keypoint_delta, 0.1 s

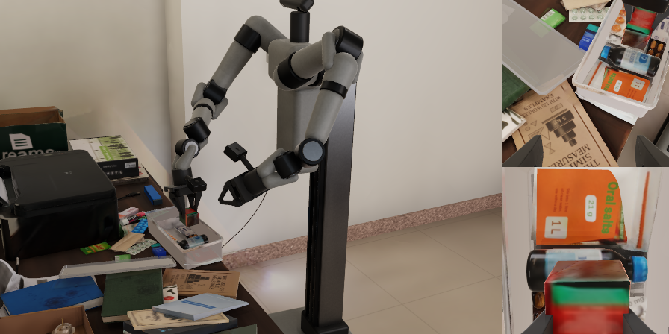R -179 716 1565, 15 96 -24, -85 0 -53, 30. L -55 582 1378, -66 58 48, 59 0 81, 49. Base. Camera 832, 0 34 94, 100 0 0

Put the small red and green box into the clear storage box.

R499502498495501499503501505 L500500500503500504497500497 B500500500
